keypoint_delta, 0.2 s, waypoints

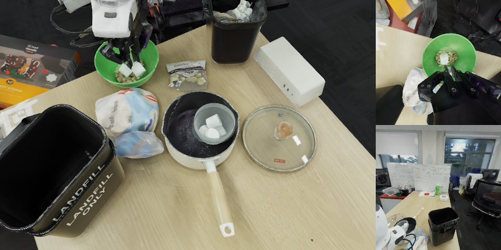R -134 563 458, -1 100 2, 73 -1 68, 18. Camera 632, 0 89 45, 100 0 0

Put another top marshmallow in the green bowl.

R496512500498499493504500500
